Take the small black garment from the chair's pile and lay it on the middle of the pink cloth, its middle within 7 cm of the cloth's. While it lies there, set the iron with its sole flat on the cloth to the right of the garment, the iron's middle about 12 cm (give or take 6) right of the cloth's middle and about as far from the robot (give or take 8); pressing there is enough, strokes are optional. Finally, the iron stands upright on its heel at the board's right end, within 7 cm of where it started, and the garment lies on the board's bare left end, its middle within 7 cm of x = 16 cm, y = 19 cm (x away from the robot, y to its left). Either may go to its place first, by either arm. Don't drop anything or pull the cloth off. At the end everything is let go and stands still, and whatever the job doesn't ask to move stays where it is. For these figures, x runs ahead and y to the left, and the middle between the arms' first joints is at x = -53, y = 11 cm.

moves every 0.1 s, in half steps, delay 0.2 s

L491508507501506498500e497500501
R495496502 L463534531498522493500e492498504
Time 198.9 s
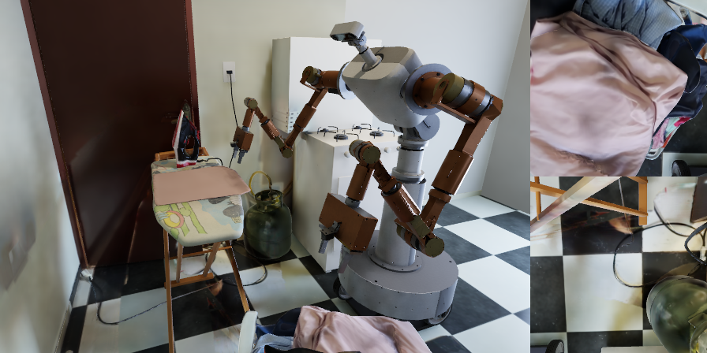C520 R463623651471595491465498594084e529619685 L544623432472595489464500593084e614620452

R495496502 L435564559499538487500e486498508
R497498501 L424594585500550483500e481496512
L424616602499558480500e480496514
L438632609500560478500e477496515
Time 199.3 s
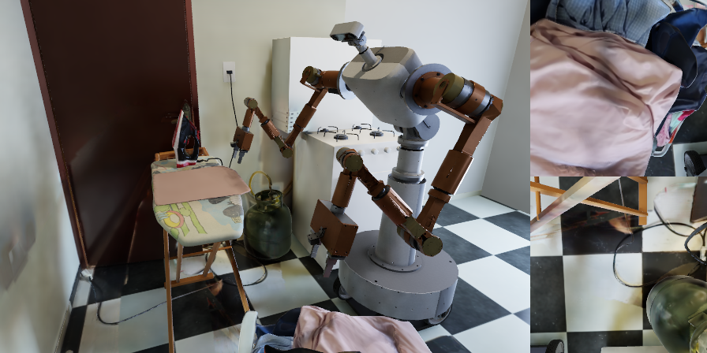C520 R463623651471595491465498594084e529619685 L533635442478597494487503599084e612620453

L456634605501556479500e477496515
L475622591503548482500e480496514
L487598568501536485500e482496513
L496560539501522492500e488498508
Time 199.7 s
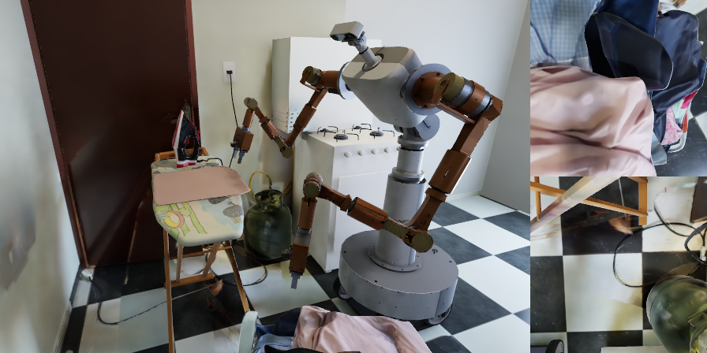C520 R463623651471595491465498594084e529619685 L523663464492600501528501596084e609619456

L496522516501508498500e495498502
L497504503
hold
hold
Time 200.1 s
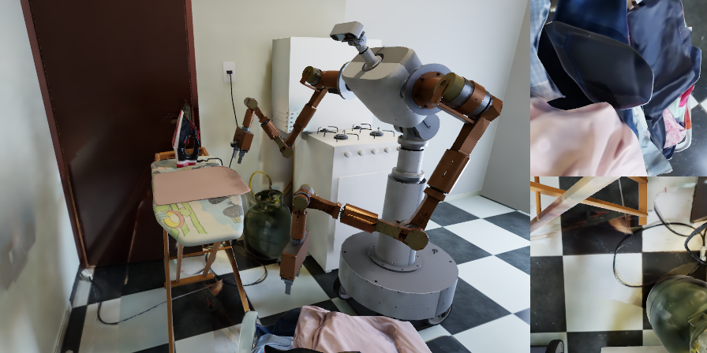C520 R463623651471595491465498594084e529619685 L523671469495600503537499593084e607619457

hold
L497516503497502497500e491496501
L493552508490504492500e480492501
L493594508481508487500e468488505
L498618495474508484500e459484506
L503616475471508487500e459484508
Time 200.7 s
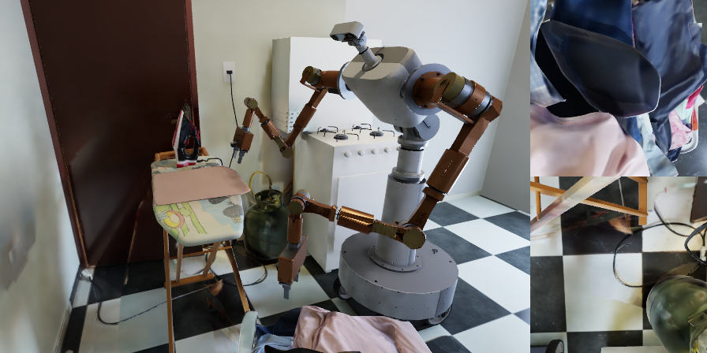C520 R463623651471595491465498594084e529619685 L522682470501600496540504592084e604618457

L505594463472508489500e466486506
L505558470481504493500e476490506
L499520485493502497500e489496502
L500502496
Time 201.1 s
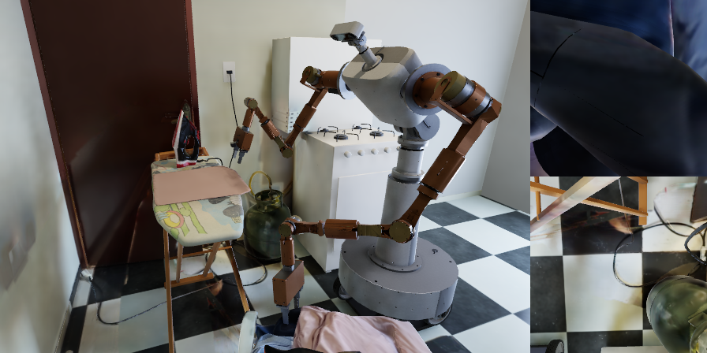C520 R463623651471595491465498594084e529619685 L523702465509597477545517588084e598615459

hold
hold
hold
L500502500500500500477
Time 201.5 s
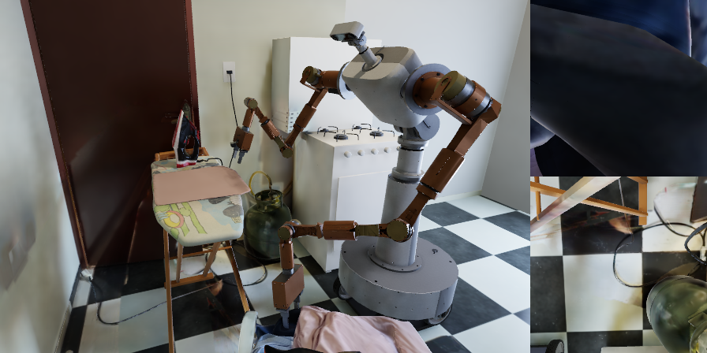C520 R463623651471595491465498594084e529619685 L523702464509597476545517588084e597615459

L500504500500500500477
L500506500500500500491
L500506500
L500506500
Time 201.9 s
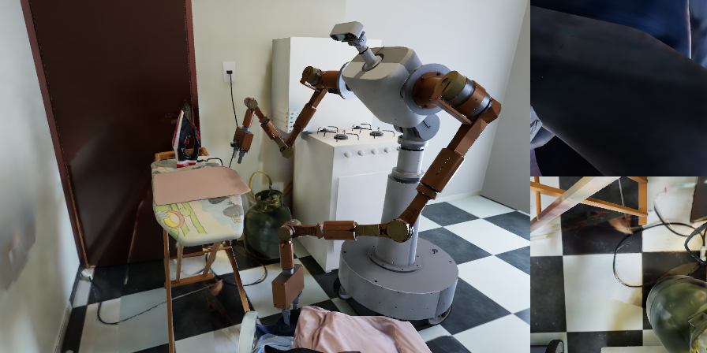C520 R463623651471595491465498594084e529619685 L523702464509597477545517588062e596615459

L500506500
L500504500
L500500500
hold
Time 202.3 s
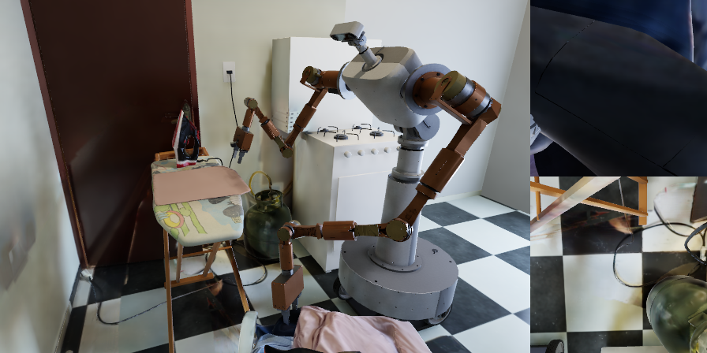C520 R463623651471595491465498594084e529619685 L522703464508597477545517588062e596615459

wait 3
L500500500500500500460
L500500500500500500460
L501500503500500500460
L504500501500500500464
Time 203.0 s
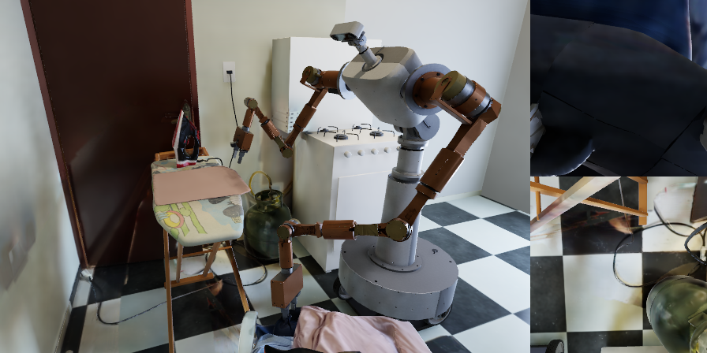C520 R463623651471595491465498594084e529619685 L520701465506597476545518587037e596615459

L506502500501500498464
L504502501501500498464
L500480506
L496456511
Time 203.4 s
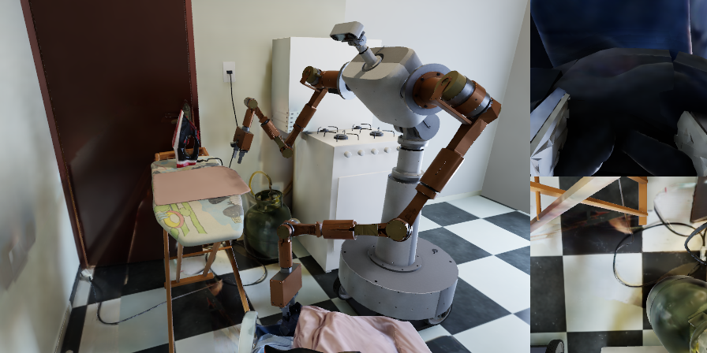C520 R463623651471595491465498594084e529619685 L520701465506597476545518587036e596615459

L490430520500500500466
L482408525500500500467
L478398524501498503467
L480396525503498503490
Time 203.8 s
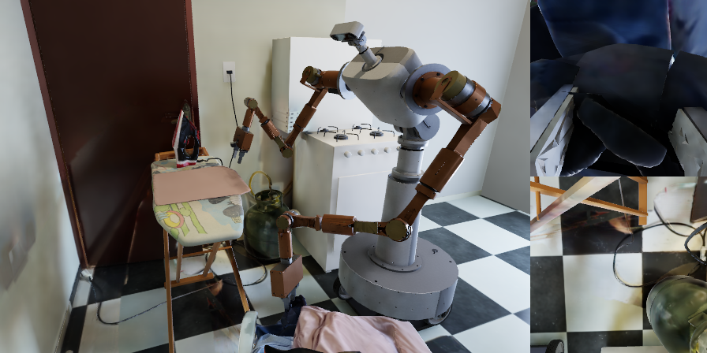C520 R463623651471595491465498594084e529619685 L521689468509597476546517587034e595614459

L485396524508498507490
L485394522510496512490
L491394518513492516490
L494394517515492518490
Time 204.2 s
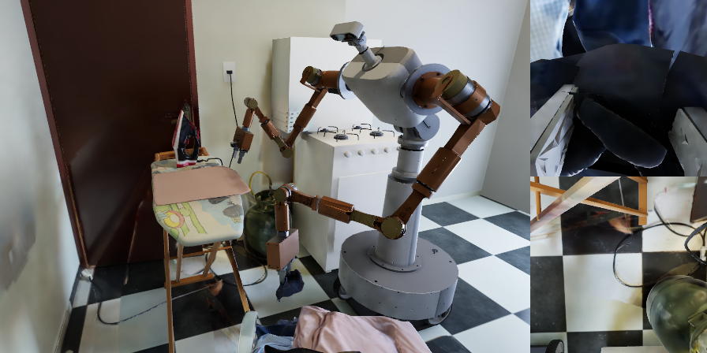C520 R463623651471595491465498594084e529619685 L517666473504598481543515589034e592612458

L496394518516492519490
L496394518518490520490
L494394517516490519490
L493394519516492521490
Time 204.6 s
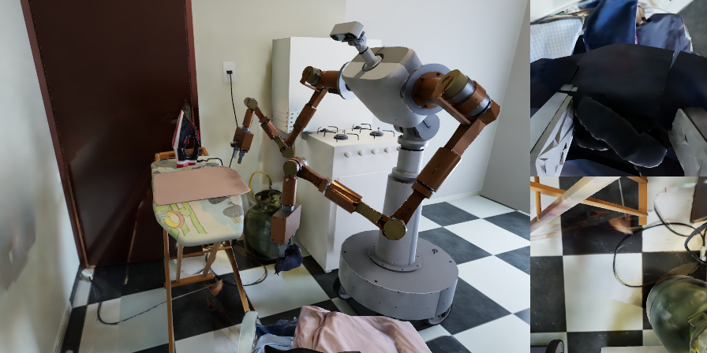C520 R463623651471595491465498594084e529619685 L516644477491599493535510593034e591612457

L488394521516494521490
L483394522516494521490
L476394525514494520490
L473396526512496519490
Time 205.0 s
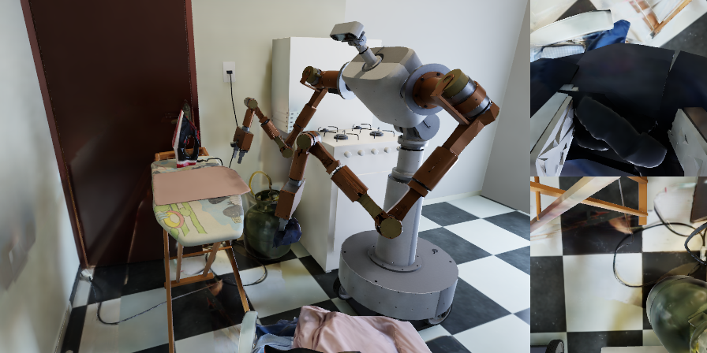C520 R463623651471595491465498594084e529619685 L513621481476597503528504596034e586610459

L465398530510498519490
L461400530508498518490
L456402533508498520490
L453404534506500519490
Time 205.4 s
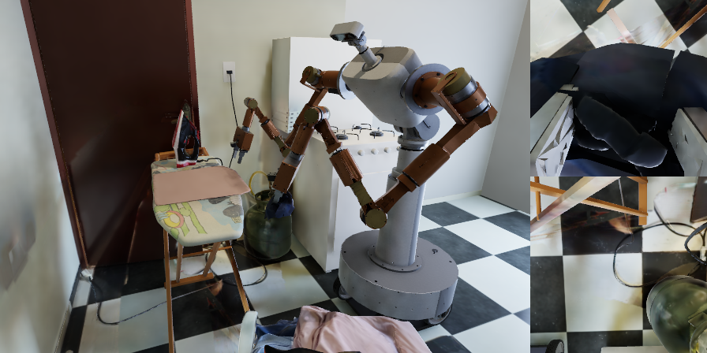C520 R463623651471595491465498594084e529619685 L506601487463593509525500597034e576604463

L459422530503500514490
L466436523504500512490
L482466513502500507490
L494490504
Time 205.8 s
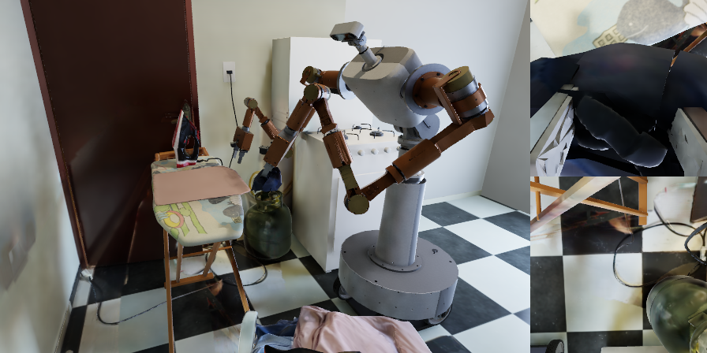C520 R463623651471595491465498594084e529619685 L498584493453587513525499597034e567596467

hold
hold
hold
hold
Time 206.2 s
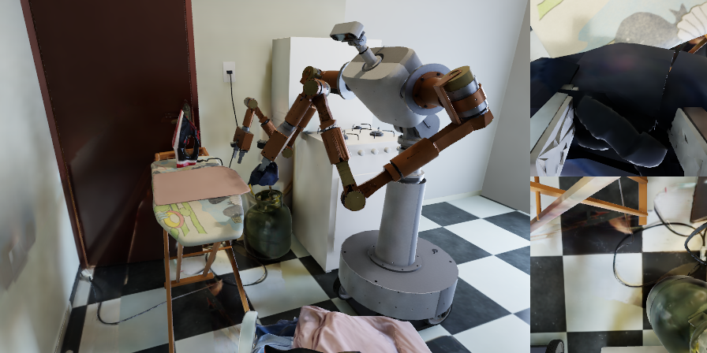C520 R463623651471595491465498594084e529619685 L497582493452587513525499597033e565595468

L496500505e499498502
L480502525502502501490e495496509
L460508551504506501490e489490517
L442512574504508500490e484486526
L428516595504510500490e479480533
L419522615506510502490e476476540
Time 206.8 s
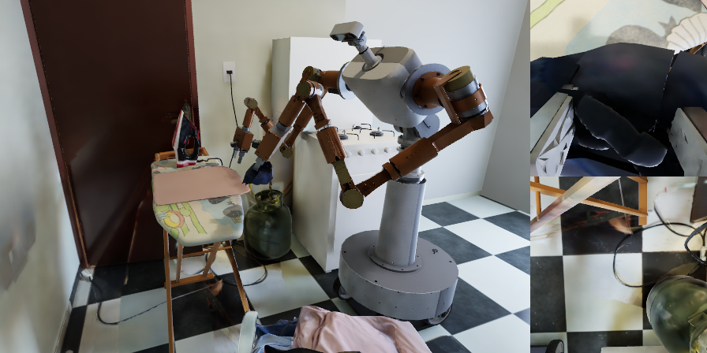C520 R463623651471595491465498594084e529619685 L489584503452586516528498596033e563593472

L416530629507510503490e477474545
L415538635506510502490e475468550
L415542637505508504490e473464554
L417546636504508506490e475462557
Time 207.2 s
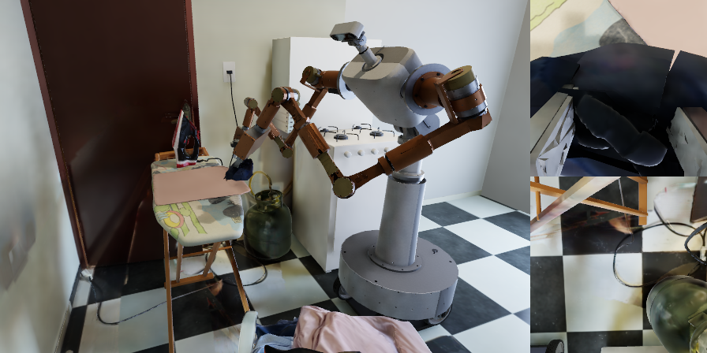C520 R463623651471595491465498594084e529619685 L471591529453585524535494593033e558587480

L420550628504506506490e476460557
L424552617504504508490e478458558
L427550603503502510490e483458558
L432546585500500511490e485458556
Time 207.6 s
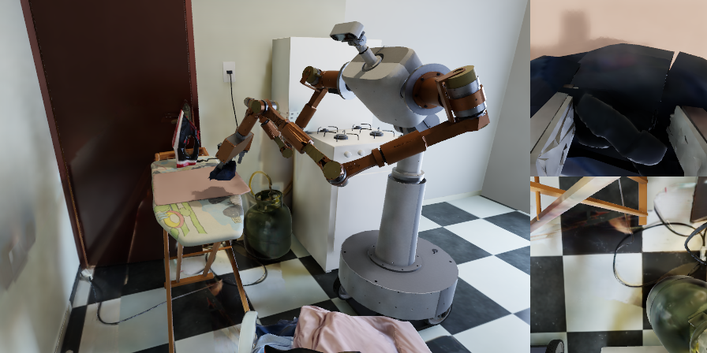C520 R463623651471595491465498594084e529619685 L454602556450582528539492592033e553580492

L438538569500500513490e489460553
L442530551500498513490e493464548
L448522536500498513490e495466543
L454514526500498513490e497470537
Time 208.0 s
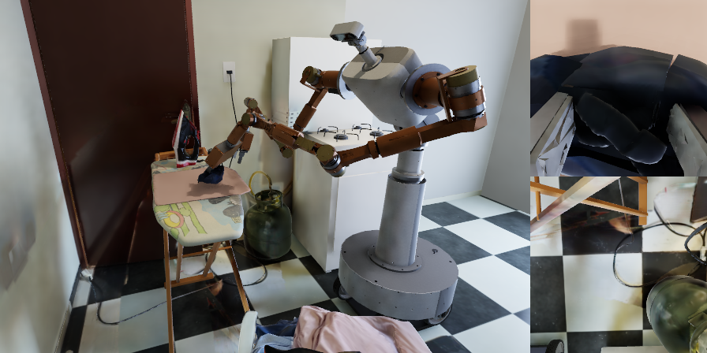C520 R463623651471595491465498594084e529619685 L440611571443577528539495592033e551572503

L462510516500498511490e497476531
L473504509499498508490e498482523
L484502503e499488515
L495500502e500496506
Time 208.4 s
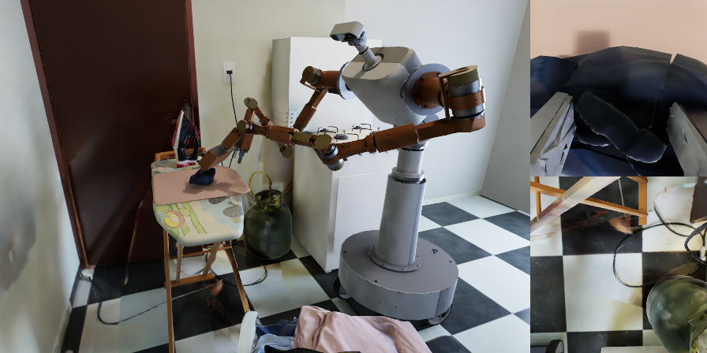C520 R463623651471595491465498594084e529619685 L432613575437572527538499592033e550567509

hold
hold
hold
hold
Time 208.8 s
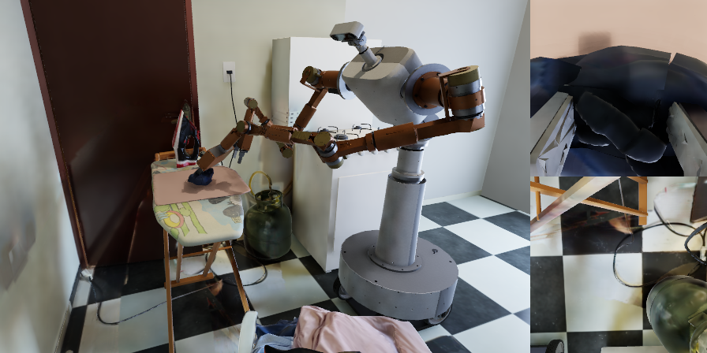C520 R463623651471595491465498594084e529619685 L432613575436572527538499593033e550566510

L500500500500500500535
L500500500500500500535
L500500500500500500526
hold
hold
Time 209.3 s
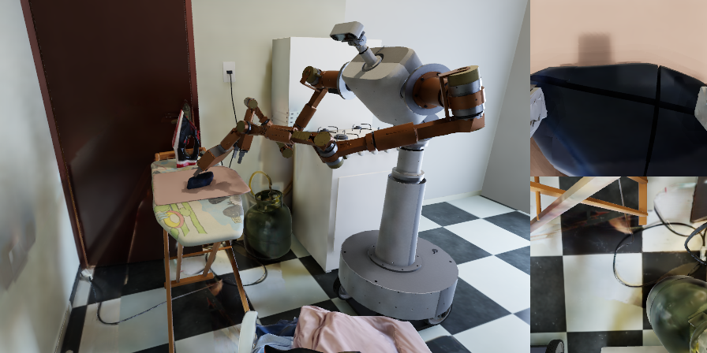C520 R463623651471595491465498594084e529619685 L431613575436572527538499592068e550566510

hold
hold
L508482495
L519464490
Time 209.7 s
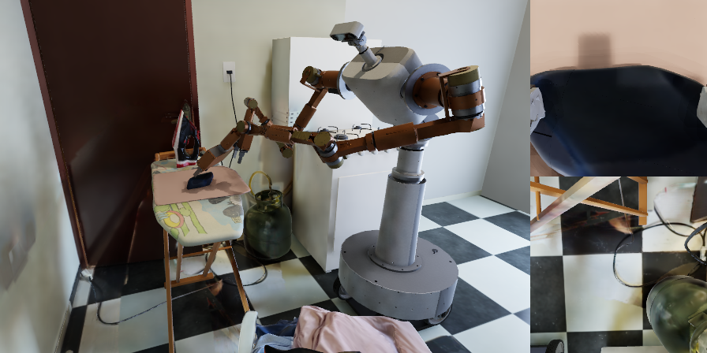C520 R463623651471595491465498594084e529619685 L431613575436572527538499592068e550566509

L531444480
L540430474
L543424471499500497500e480488433
L542422473498500495500e476472440
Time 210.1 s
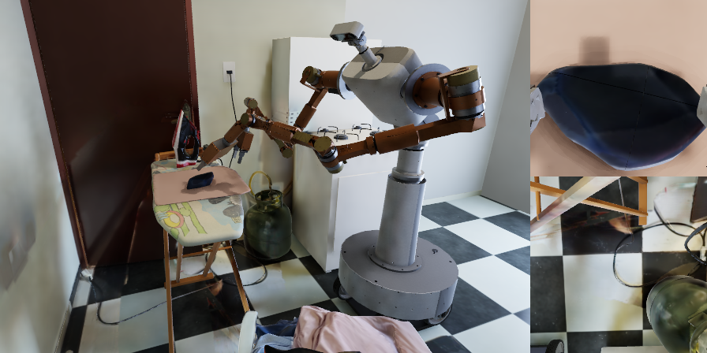C520 R463623651471595491465498594084e529619685 L438602572436572527538499592068e548567501

L533432476
L528444483
L514470490
L502492494e495490492
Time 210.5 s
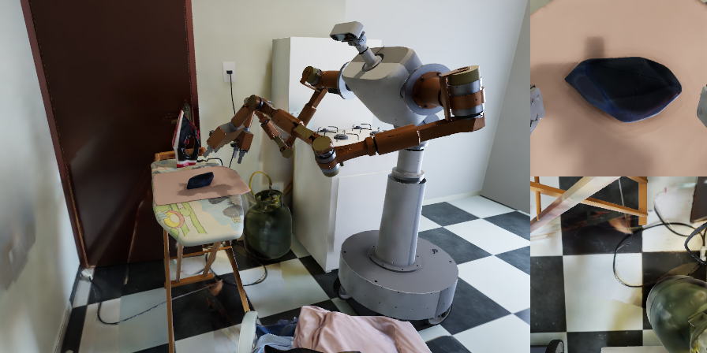C520 R463623651471595491465498594084e529619685 L446588568438574526538500592068e545565492

L500500500e495492496
hold
hold
hold
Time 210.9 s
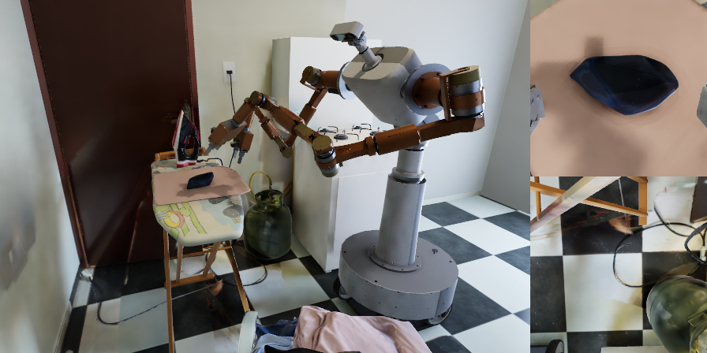C520 R463623651471595491465498594084e529619685 L446587567438574526538499592068e545564490

R500500500500500500467
R500500500500500500467
R500500500500500500485
hold
